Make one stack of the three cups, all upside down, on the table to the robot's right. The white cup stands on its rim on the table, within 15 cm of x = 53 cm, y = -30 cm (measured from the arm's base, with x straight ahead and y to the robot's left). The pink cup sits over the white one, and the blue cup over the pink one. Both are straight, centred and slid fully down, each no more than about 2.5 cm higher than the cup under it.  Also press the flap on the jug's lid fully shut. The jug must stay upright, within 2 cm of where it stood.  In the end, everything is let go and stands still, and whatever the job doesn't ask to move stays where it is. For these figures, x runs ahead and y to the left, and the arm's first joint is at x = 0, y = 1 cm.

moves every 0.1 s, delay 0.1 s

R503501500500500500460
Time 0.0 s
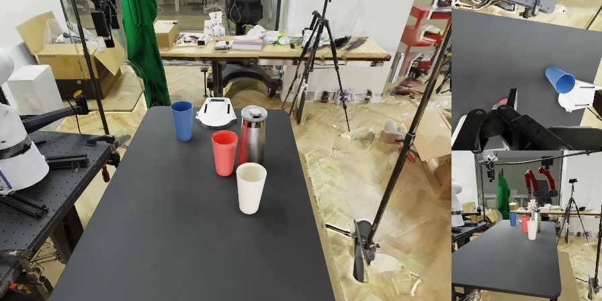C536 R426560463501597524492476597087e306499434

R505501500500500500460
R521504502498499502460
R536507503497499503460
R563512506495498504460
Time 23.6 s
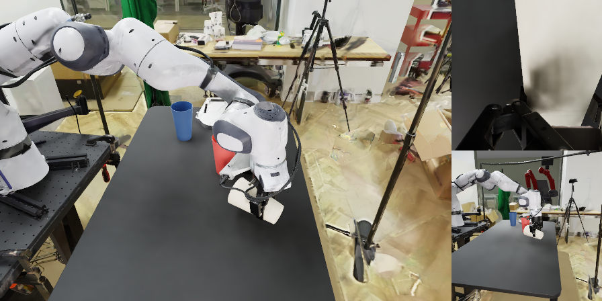C536 R532663400508599510555487583066e421556432

R474461464522472476490
R472464470520472474490
R470465475517473471490e470455449
R468465478515474469490e468460450
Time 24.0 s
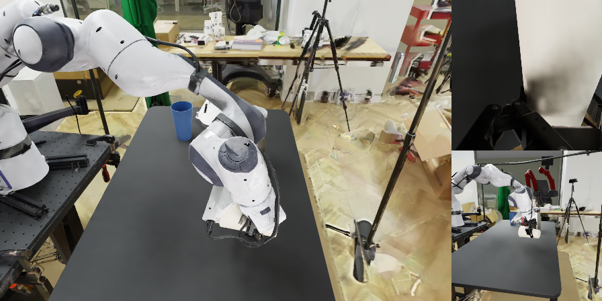C536 R527655383525591534527459587066e417547415

R465463479513475466490
R462462480511476464490
R459461482509477462490
R457460483508478459490
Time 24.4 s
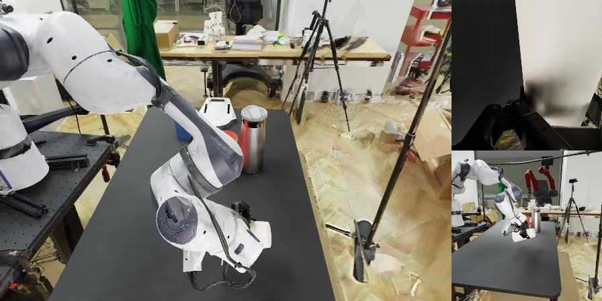C536 R519651369544574551493447584066e408543398

R455459485506480456490
R454459485504483453490
R452460486502486449490
R450461487500489446490
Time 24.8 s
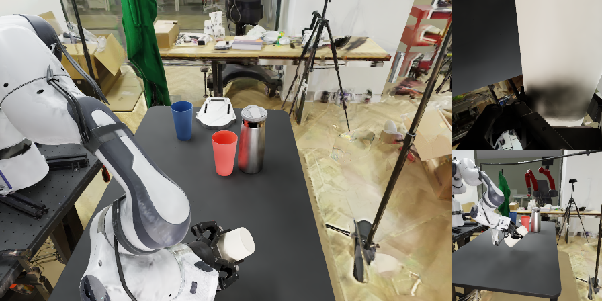C536 R506645358561549562458453578066e398542384

R452467490498492446490
R454474493497495448490
R466482499497497458490
R477487505498498467490
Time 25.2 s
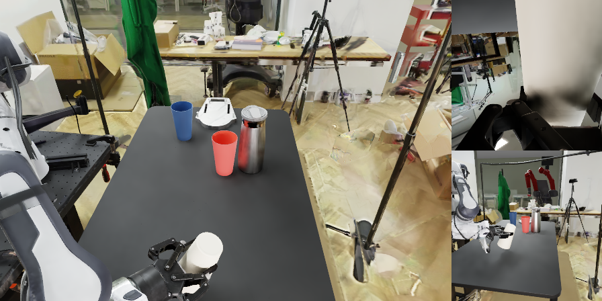C536 R491640350574516565437482576066e386545372

R490488511498498479490
R499485514498497486490
R504482514498496491490
R505480512499496494490
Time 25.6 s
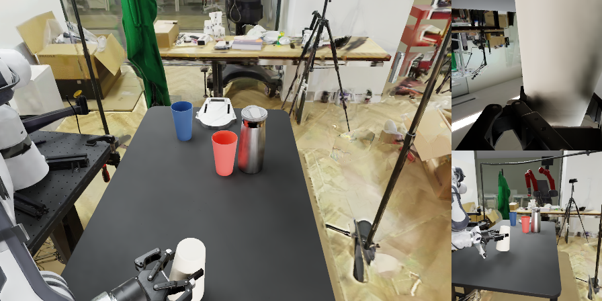C536 R486642349577503564437495577066e382551367

R503480511499496495490
R502482511500496495490
R501483511500496496490
R501486510499497497490
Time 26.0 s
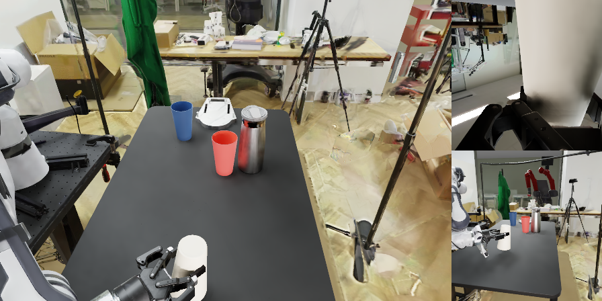C536 R487640350576500565435497576066e382551367

R500491507
R499494505
R498496504
R497499503
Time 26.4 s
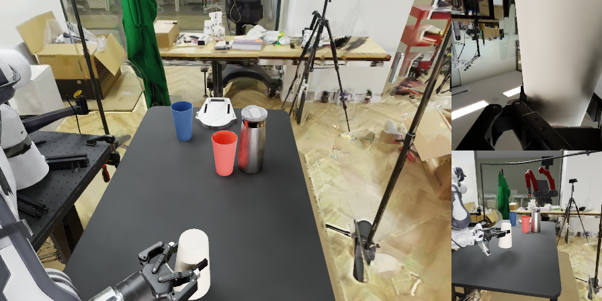C536 R487637351575499566434500575066e383551367

R496501503
R496502502
R496503501
R498502500
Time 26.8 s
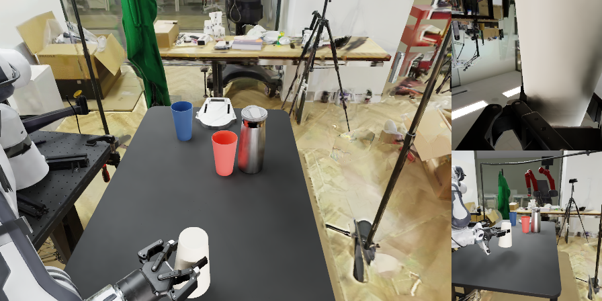C536 R487636352575499566434500575066e382550367

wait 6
R500502500
R500502500
R500506499
R501510499
R501517499
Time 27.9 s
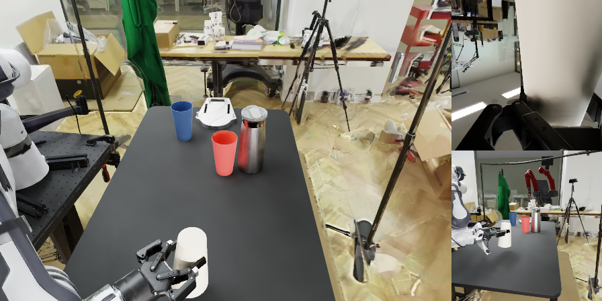C536 R486637352575500566434499575066e382549367

R501524499
R502528499
R503529498
R505524496
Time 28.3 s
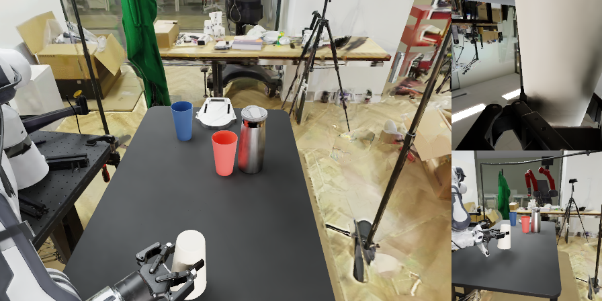C536 R485641353575500566434499575066e383551367

R506519495
R507513494
R506510494
R506508495
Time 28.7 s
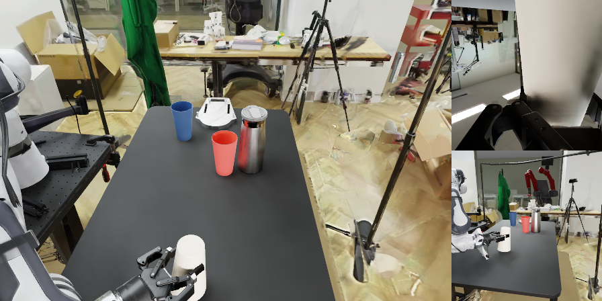C536 R485645353575500566434499575066e383554366

R505507495
R505507495500500499522
R505507495500500499522
R505507496500500499522
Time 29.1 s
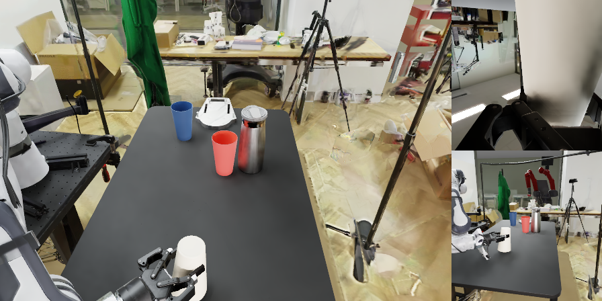C536 R486645353575500566434499575070e383555366

R503505498501500499513
R502503499
hold
R501497500
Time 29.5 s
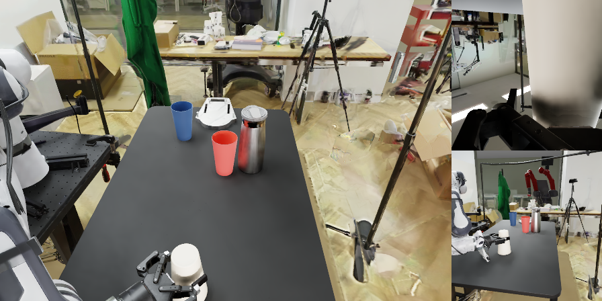C536 R486648352575500566434500575088e384558366

R500496500
R499495501
R498496501
R498497501
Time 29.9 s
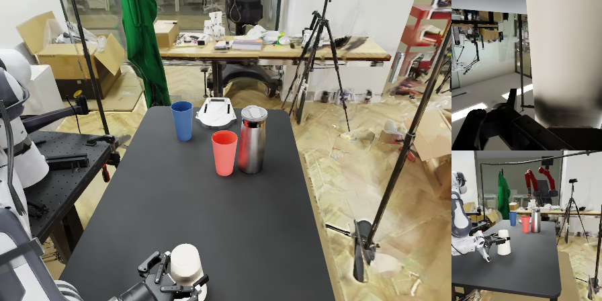C536 R487648352575499566434500575088e384559366

R497497500
R497497500
R497497500
R498498500
R499498501
hold
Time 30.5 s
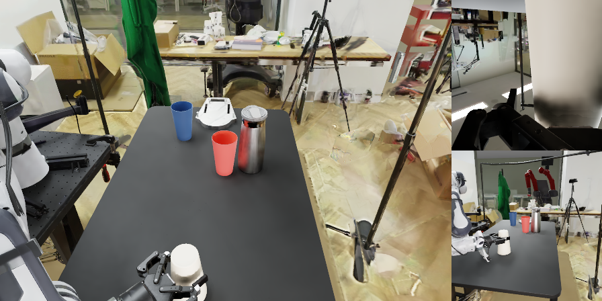C536 R487647351575499566434500575088e384559366

hold
hold
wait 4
R499499499
R498500498
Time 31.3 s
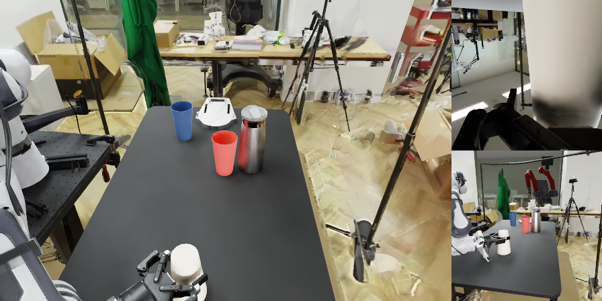C536 R487647352575498566434499575088e384558366

R493499494
R487499491
R475492481
R464485473
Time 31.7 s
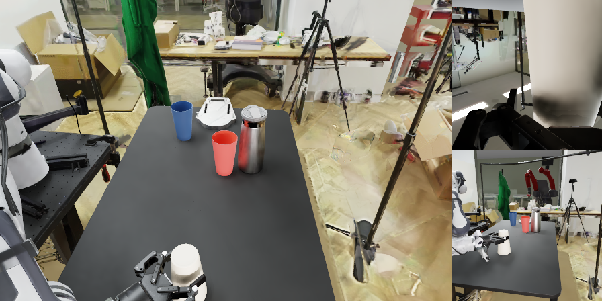C536 R485646350575499566434499575088e382557365

R458461472503501503500
R457441474508502507500
R466431500520503516500
R474429525530504524500
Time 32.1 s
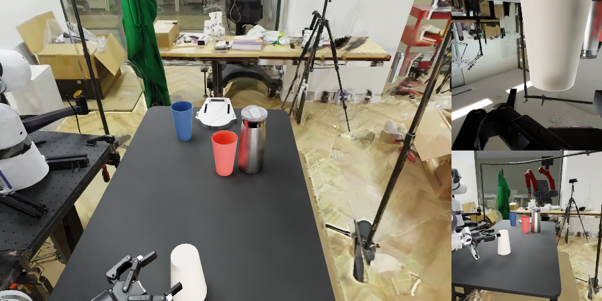C536 R473636342576497565435493576088e376550364

R484443551537504530500
R491455565541506533500
R497473571542508534500
R502488571542509536500
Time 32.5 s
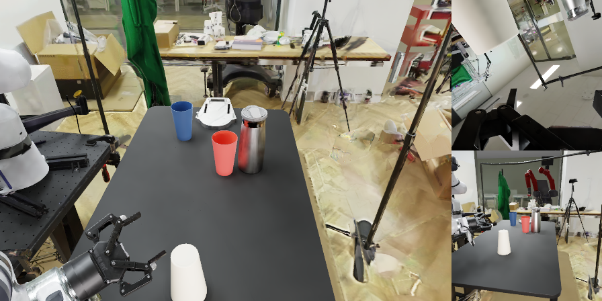C536 R468618353578493563443450565088e372531371

R507504570542510537500
R510513568542510537500
R514522567542510537500
R516527565542510537500
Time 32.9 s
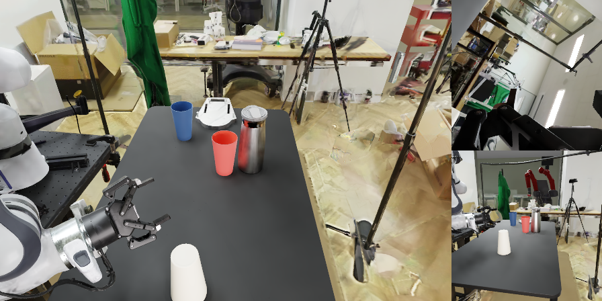C536 R469618375583495555471411536088e373519381

R518531564542509537500
R520532563542509537500
R520533562542510537500
R520534562542510537500
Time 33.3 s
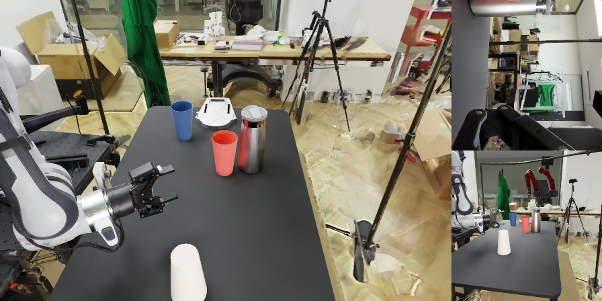C536 R474627397588502548506400493088e377516388

R520535564542510537500
R519535564542510537500
R519536565542511536500
R520537566542512536500
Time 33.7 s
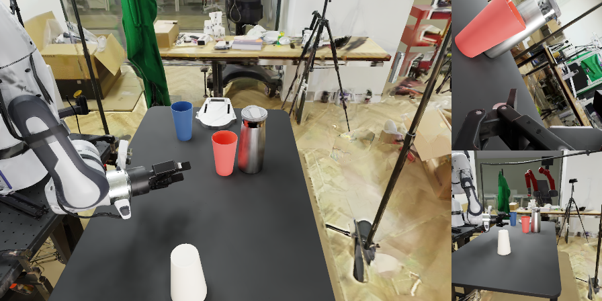C536 R478637419589513544536420452088e383515393

R520540567542514536500
R521543569542515537500
R522543563538514533500
R524542556534513529500
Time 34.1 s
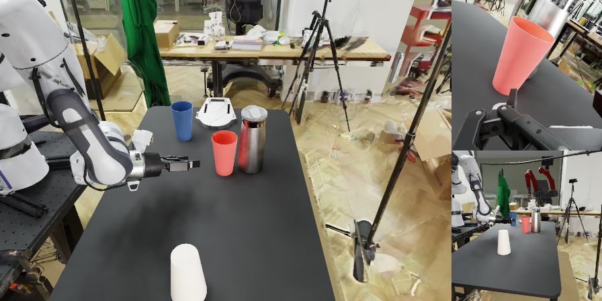C536 R481646441586526543550462422088e390517398

R525537539526511522500
R523533525519510517500e528530500
R520526512512507511500e521524500
R518519505508506508500
